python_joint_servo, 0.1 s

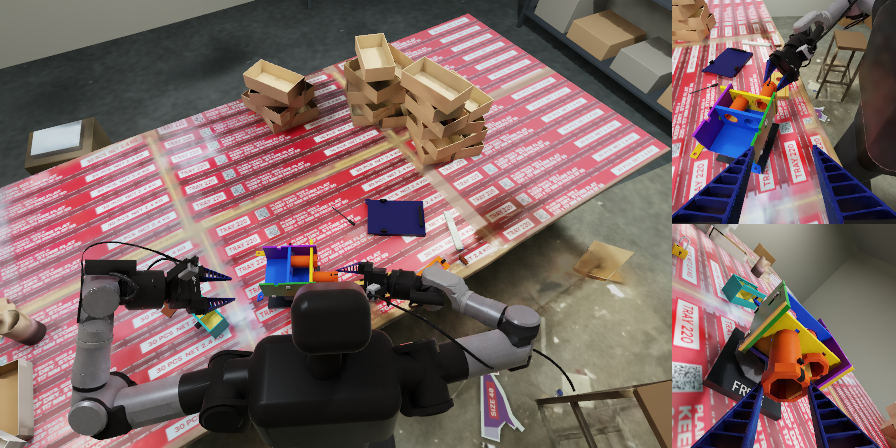R joints -27 -82 43 -123 2 -30 -72, 323 -49 127, 18 98 -8, 70 -8 71, 44. L joints 16 81 68 -115 151 89 128, 222 227 320, 19 -86 -48, -97 -23 3, 58. Camera -200 -37 1220, 55 -1 -83, -6 -100 -3
right.servo_j([-0.478, -1.435, 0.754, -2.143, 0.033, -0.521, -1.249])
right.gripper.move(0.044)
left.servo_j([0.284, 1.422, 1.182, -2.011, 2.633, 1.548, 2.230])
left.gripper.move(0.058)

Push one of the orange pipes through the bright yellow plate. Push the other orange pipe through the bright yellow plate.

right.servo_j([-0.495, -1.424, 0.766, -2.152, 0.042, -0.499, -1.239])
right.gripper.move(0.000)
